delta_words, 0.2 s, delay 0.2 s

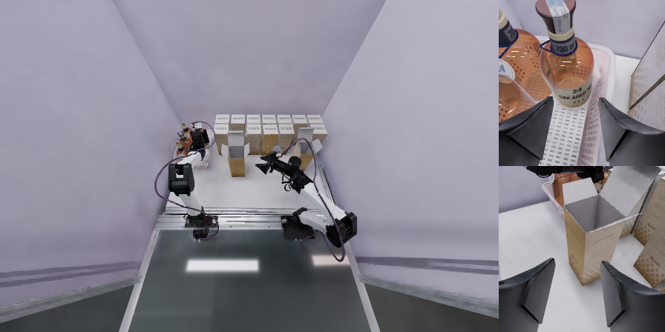R 66 647 431, -87 2 49, 49 1 87, 54. L -344 758 721, -24 21 95, 97 1 25, 53. Camera 956, 1 85 53, 100 -1 0

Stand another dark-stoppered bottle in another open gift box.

R right 0 tipaway 0 close 1 L left 21 up 14 away 33 tipaway 9 ccw 1 tipleft 1 open 6
